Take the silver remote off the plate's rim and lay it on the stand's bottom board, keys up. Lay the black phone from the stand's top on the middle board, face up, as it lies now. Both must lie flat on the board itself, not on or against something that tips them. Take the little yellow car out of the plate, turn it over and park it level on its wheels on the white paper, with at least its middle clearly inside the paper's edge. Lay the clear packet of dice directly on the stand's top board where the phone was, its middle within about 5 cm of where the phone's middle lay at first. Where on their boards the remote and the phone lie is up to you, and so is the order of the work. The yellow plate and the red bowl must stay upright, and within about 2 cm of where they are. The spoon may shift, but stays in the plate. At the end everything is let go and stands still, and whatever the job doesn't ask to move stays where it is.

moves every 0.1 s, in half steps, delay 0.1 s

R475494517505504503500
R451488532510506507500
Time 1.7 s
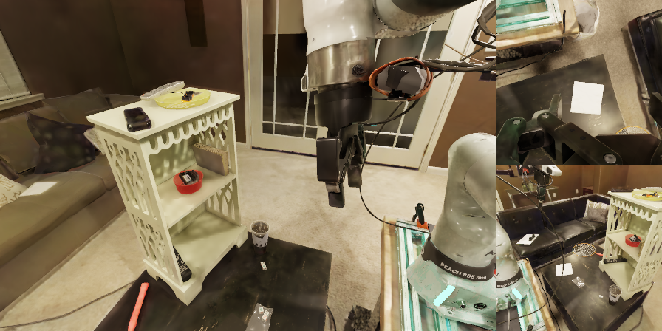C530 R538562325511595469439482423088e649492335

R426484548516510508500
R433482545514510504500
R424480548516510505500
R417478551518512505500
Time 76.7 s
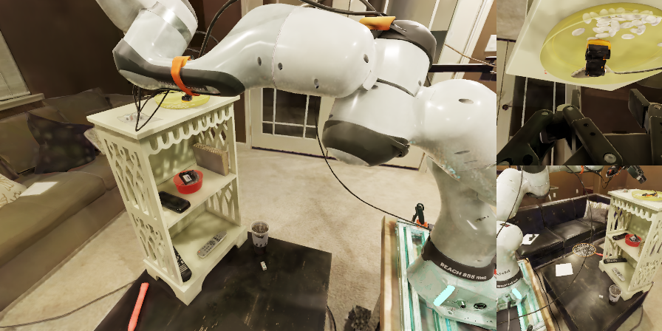C530 R447537445506563577400499509054e549526345

R506586542
R505580532
R502562518
R500548507498496503500
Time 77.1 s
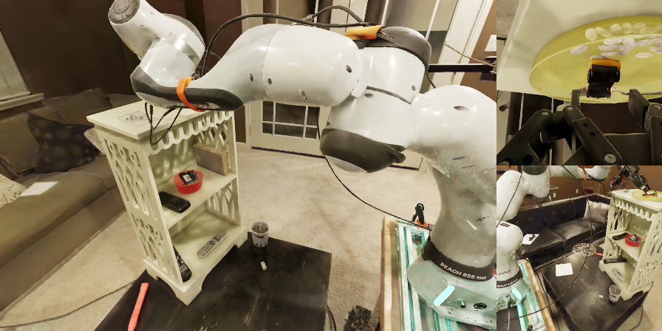C530 R448548453506562578400500508054e547528344

R499530497497496505500
R498520492497498505500
R499514487497498505500
R499512487497498505500
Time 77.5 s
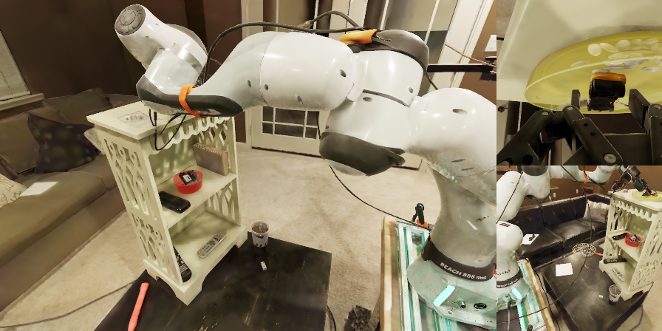C530 R448551455506562578400500508054e547529343

R499512487
R499512490
R501510491497498505460
R503506492497500505460
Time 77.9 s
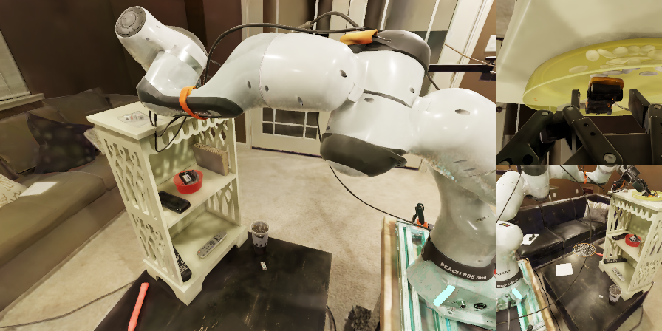C530 R447553454505562578400499507051e547528342

R504502493498500503460
R503498495498500503460
R501498498499500502467
R502498501500500500467
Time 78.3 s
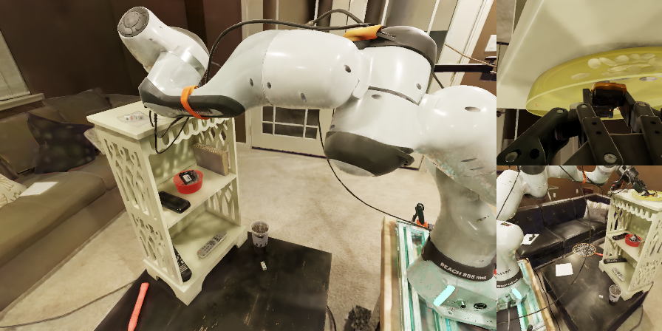C530 R448553453503564577400497506033e548527341

R501496503501500498467
R500496504
R500496504
R500496504
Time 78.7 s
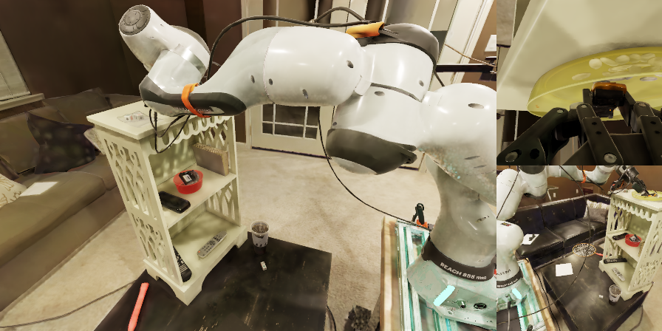C530 R448553453503564577400497506033e548527341

R500496504
R497452493
R496408483
R496412483
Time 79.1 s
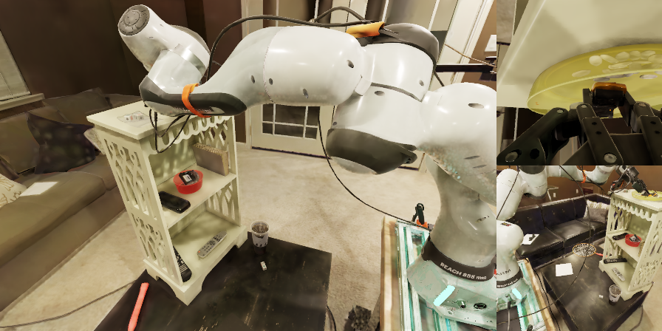C530 R448550453503563578400497506033e549526341

R501434487
R503466495
R504490500
R502502501500500493490
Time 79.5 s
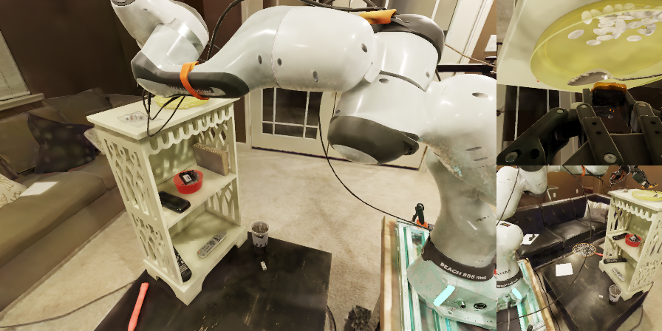C530 R448541451502564577400495506033e550524343

R502502501500500493490
R497502501502500494490
R496502502
R494502501
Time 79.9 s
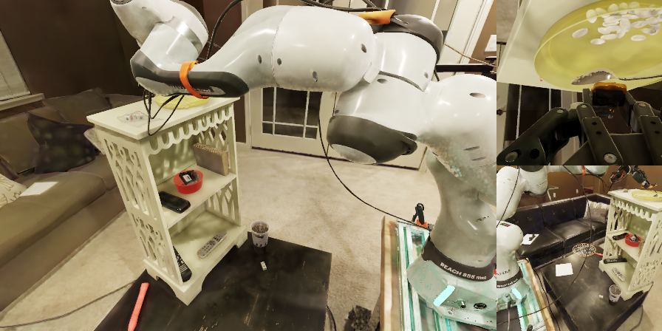C530 R448541451503564577400497507032e550524343

R496502502
hold
hold
hold
